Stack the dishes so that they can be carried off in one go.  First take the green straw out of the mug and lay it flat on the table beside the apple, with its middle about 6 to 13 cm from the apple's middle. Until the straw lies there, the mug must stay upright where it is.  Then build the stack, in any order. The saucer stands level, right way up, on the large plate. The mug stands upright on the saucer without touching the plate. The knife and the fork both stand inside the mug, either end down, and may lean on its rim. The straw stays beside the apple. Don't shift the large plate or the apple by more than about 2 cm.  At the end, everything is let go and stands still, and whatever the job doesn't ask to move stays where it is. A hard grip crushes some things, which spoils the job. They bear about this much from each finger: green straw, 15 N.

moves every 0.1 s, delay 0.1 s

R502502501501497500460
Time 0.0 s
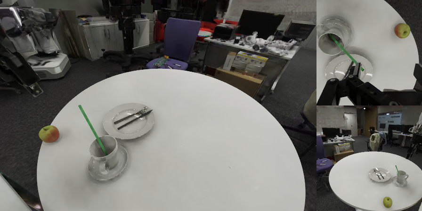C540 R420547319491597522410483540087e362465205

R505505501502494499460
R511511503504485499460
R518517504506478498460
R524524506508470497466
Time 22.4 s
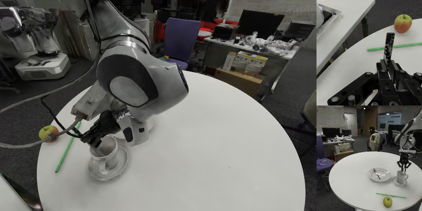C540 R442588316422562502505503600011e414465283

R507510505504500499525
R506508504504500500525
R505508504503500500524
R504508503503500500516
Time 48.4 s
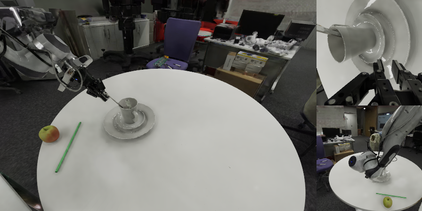C540 R437601385567570476434571524026e378478311

R499484488498501498538
R502489488499501498529
R502490488499502498519
R502490488499502498509
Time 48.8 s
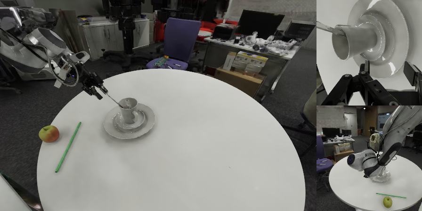C540 R435598385567570476434571524065e378476309

R502490488499502498500
R502491490
R501492492
R500495494
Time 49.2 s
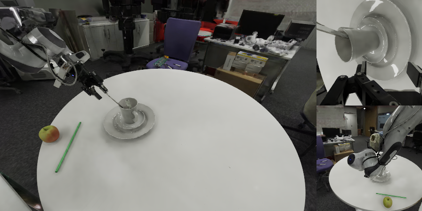C540 R436597384567569474435572524069e378475309

R500497496
hold
hold
R501501502
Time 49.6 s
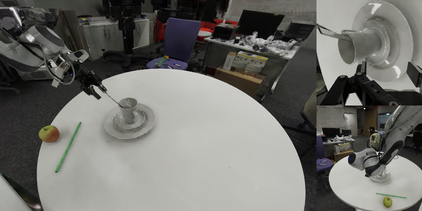C540 R435596382568569474435572524069e377474307

R501501502
R501501503
R501501503
R501501503
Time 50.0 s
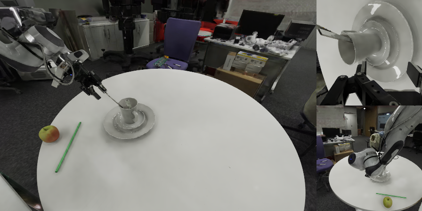C540 R435596382568569474436573524069e377474307

R501501503
R501501503
R501501503
R501501503
R501501503
R501501503
R501501502
R501501502
R501502502
R501502502
R501501501
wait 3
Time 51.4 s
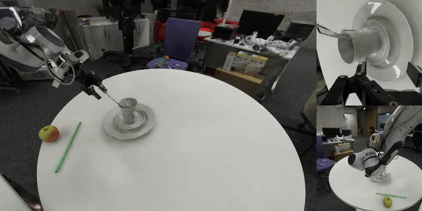C540 R436596382568569474436573524069e377475308

hold
hold
hold
hold
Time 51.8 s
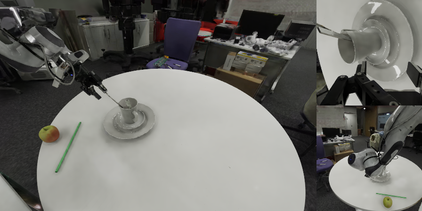C540 R436596382568568474436573524069e377475308

hold
hold
hold
hold
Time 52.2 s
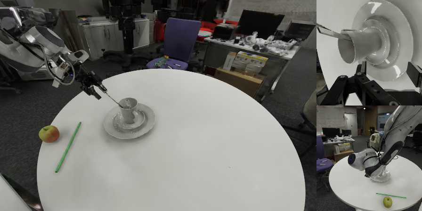C540 R436596382568568474436573524069e377475308

hold
hold
hold
hold
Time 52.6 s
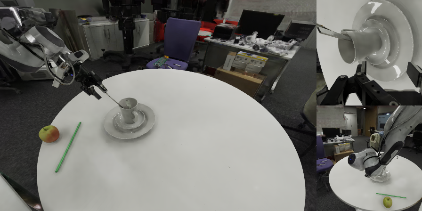C540 R436596382568568474436573524069e377475308

done
